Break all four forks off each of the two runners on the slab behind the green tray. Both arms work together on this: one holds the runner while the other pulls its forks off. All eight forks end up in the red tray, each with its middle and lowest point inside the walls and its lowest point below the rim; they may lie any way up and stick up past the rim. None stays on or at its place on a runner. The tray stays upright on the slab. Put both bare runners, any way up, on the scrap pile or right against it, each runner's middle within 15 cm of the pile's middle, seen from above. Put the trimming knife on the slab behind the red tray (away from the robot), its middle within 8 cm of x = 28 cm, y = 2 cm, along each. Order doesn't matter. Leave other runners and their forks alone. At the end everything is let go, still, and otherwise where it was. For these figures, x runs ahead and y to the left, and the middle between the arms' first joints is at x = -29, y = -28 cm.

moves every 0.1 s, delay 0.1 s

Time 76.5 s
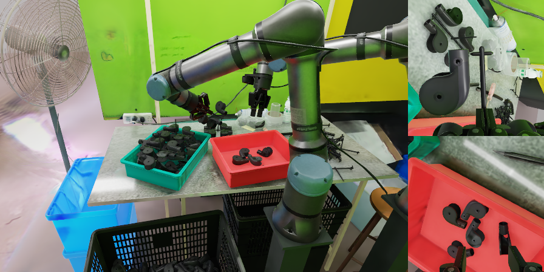C530 R561617503481592465572538559048 L512616505565557550546418535005

R451462542495505521500
R447462521496504516500
R443464502498503511500
R446477479499501505500
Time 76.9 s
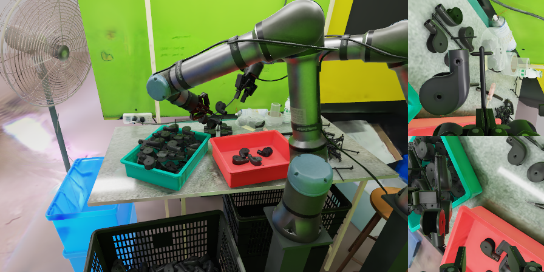C530 R542603514458582462564557552048 L512616505565557550546418535005

R453491471
R467512472
R475524480
R485527488
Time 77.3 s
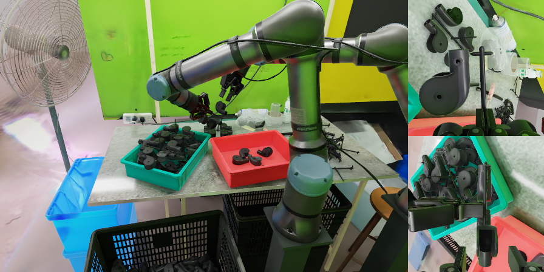C530 R526601505455581462562559551048 L512616505565557550546418535005

R488522490
R495511495
R498505498
hold
